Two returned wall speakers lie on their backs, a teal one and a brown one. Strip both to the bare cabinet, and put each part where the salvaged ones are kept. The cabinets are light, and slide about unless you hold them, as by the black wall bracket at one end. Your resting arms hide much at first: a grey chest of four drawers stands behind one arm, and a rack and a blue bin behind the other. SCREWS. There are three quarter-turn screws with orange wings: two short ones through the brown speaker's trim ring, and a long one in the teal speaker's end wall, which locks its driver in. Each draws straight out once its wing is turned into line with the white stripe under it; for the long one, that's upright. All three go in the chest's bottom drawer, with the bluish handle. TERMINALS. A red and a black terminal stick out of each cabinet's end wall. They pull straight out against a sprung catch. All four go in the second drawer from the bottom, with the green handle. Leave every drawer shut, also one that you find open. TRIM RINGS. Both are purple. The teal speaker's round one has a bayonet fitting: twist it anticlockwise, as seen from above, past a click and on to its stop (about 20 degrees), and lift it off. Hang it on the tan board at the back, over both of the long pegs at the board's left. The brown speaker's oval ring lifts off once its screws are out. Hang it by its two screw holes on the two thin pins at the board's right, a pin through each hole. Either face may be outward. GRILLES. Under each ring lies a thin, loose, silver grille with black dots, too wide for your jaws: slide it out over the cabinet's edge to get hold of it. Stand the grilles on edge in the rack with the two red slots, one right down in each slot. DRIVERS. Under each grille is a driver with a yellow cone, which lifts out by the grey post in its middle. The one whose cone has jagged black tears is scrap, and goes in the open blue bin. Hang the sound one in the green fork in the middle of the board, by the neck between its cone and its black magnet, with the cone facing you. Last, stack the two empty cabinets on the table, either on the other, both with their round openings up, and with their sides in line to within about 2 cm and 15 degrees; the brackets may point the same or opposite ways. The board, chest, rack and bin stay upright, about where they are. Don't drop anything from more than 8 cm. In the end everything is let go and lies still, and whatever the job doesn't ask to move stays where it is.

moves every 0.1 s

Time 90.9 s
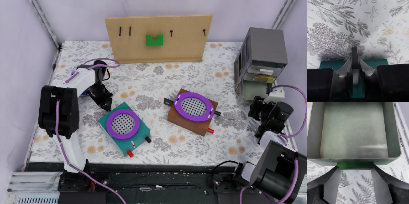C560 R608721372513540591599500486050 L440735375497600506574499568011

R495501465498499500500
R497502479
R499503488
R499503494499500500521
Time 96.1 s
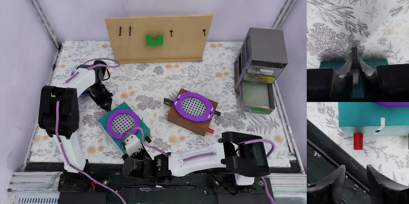C560 R475730315450567556576502565036 L440735375497600506574499568011

R499496505503502500500
R502500503
R503502501
R502502500
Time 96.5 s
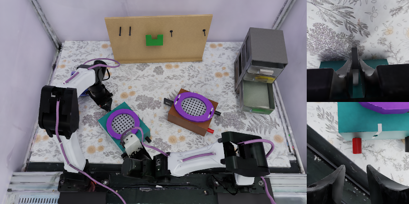C560 R475729316451565558577501564036 L440735375497600506574499568011

R502501499
R502501499
R501501499
hold
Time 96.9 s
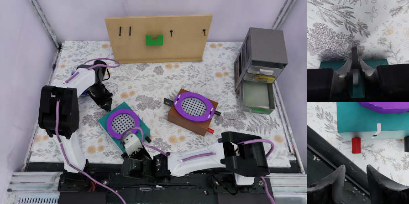C560 R475729316451565558577500564036 L440735375497600506574499568011

hold
hold
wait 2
R494504504500499501500
R489508509500498502500
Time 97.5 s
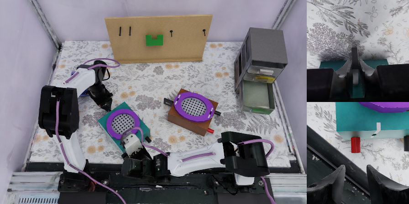C560 R476730316452566558577499564036 L440735375497600506574499568011

R486514513500498501500
R484517517
R483514515
R481510512499498503500
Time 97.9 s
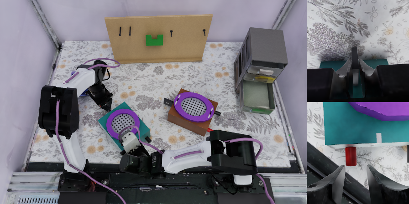C560 R474736321454566559577497563036 L440735375497600506574499568011

R483502507499497504500
R486497503499497504500
R490496500499497504500
R492496500499498503500
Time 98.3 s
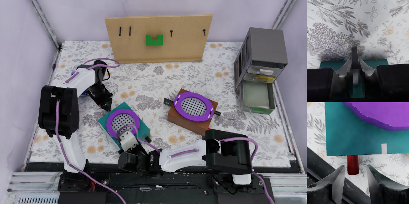C560 R472737322453566559577497564036 L440735375497600506574499568011

R493496499499498503500
R494497499499498503500
R495497500499499503500
R496498500
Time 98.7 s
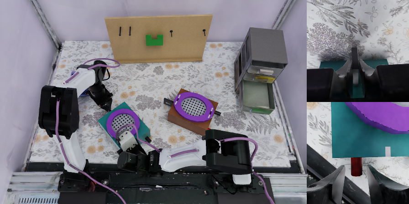C560 R470736322451565558576499565036 L440735375497600506574499568011

hold
hold
hold
hold
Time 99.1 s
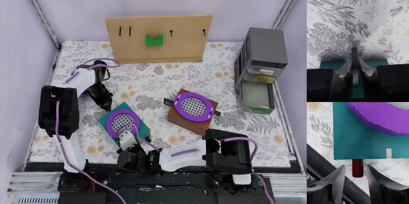C560 R470736322450565558576500565036 L440735375497600506574499568011

R501500500500500500486
R501500500500500500486
R501500500500500500490
hold
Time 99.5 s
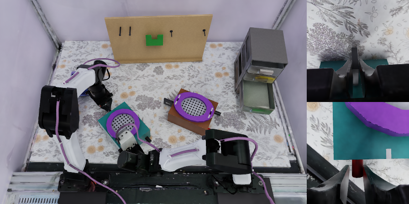C560 R470736322450565558576500565023 L440735375497600506574499568011

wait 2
R501500500500500500490
R501500500500500500490
R501500499500500500492
R499500498
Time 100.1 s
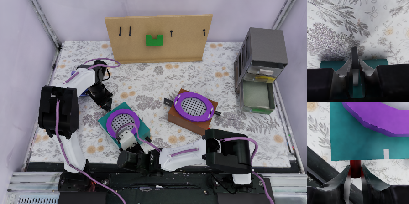C560 R470736323451565558576499565017 L440735375497600506574499568011

R500500498
hold
R500500497499498500506
R502500496499497500500
R503500495499495500500
R504500492499494500500
R507500490499494500500
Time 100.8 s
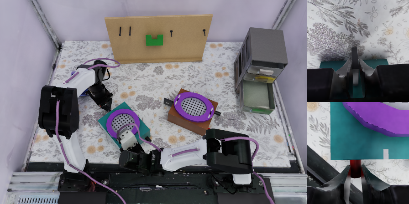C560 R470736323449564557575500566017 L440735375497600506574499568010

R509500488499494499500
R511500486499494498500
R512500483499494497500
R514501480499495497500
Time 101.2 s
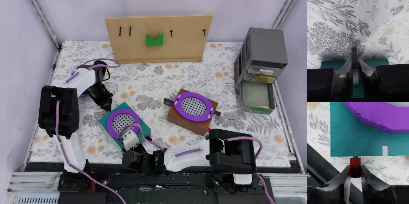C560 R472736322447563557574501567017 L440735375497600505574499567010

R514501478499495497500 L501500502
R514502477499496497500 L501500502
R513502478498497497500 L501500502
R513502478498499497500 L500500502
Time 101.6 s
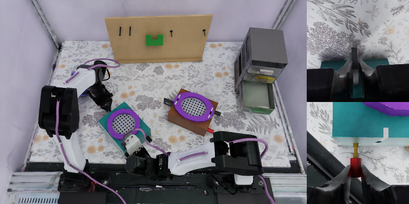C560 R475736318447563556572499569016 L440735375497600505574499567010

R513502478497500498500 L500500502
R515501482498503498500 L500500502
R518501487499505498500 L500500502
R516500494500505498500 L500500502
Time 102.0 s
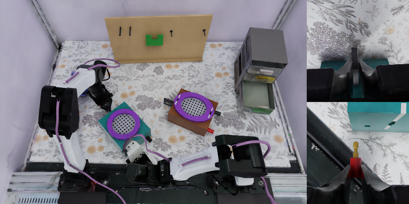C560 R477737311446565553571502571016 L440735375497600505574499567010

R514499499501505498500 L500500502
R512498503502505498500 L501500502
R510498505502505498500 L501500502
R509497505503504499500 L500500502
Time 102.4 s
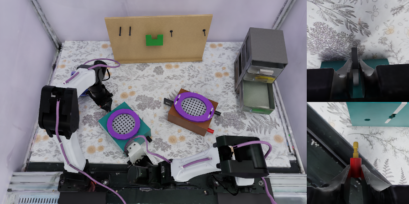C560 R478737310447566553572502570016 L440735375497600505574499567010

R509497505503504499500 L500500502
R508497504503503499500 L500500502
R506498503 L500500502
R503500501 L500500502
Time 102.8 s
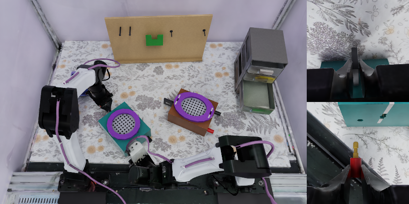C560 R479736311448565556574500568016 L440735375497600505574499567010

R502502500 L500500502
R501502499 L501500502
R500502499 L501500502
L500500502
L500500502
L500500502
R505494498499500498490 L501500502
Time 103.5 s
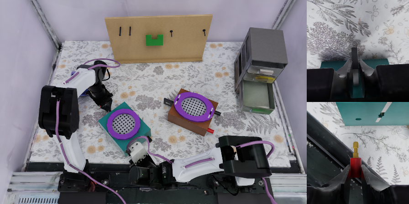C560 R480736311449565556574499567016 L440735375497600505574499567010

R510486497 L500500502
R519476503499502497490 L500500502
R524466509498503499490 L500500502
R537466524497507498490 L500500502
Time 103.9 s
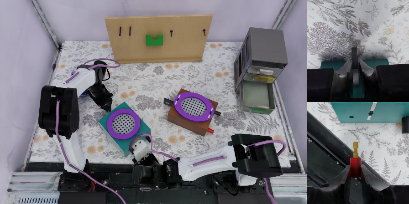C560 R485729312450566557575499567016 L440735375497600505574499567010

R549471537496510496490 L501500502
R562478550495513494490 L500500502
R568481552494513492490 L501500502
R569481550493511492490 L500500502
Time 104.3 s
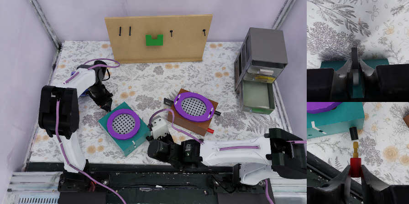C560 R501718329461567563586501552016 L440735375497600505574499567010

R567479548492509492490 L501500502
R566481545492508492490 L500500502
R565483543492507492490 L500500502
R563483540493507494490 L500500502
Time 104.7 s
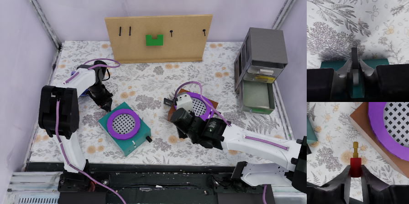C560 R524711346476571566594499534016 L440735375497600505574499567010

R561479540495506497490 L500500502
R561478538497506499490 L501500502
R561480536498505500490 L501500502
R564484534499505501490 L501500502
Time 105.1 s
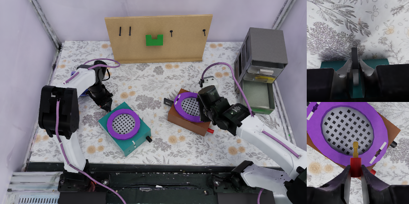C560 R547707359490574567599498517016 L440735375497600505574499567010

R565487533500505501490 L500500502
R569490531502505502490 L500500502
R570490530504505502490 L500500502
R571491532505505502490 L500500502
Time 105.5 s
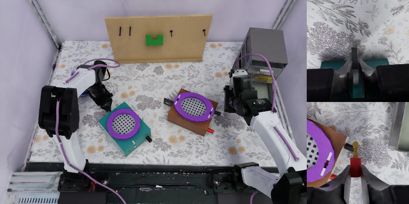C560 R574707367503575566600498498016 L440735375497600505574499567010

R571492534506505502490 L500500502
R563494535506503502490 L500500502
R557492536507502501490 L501500502
R540492534508499501490 L501500502
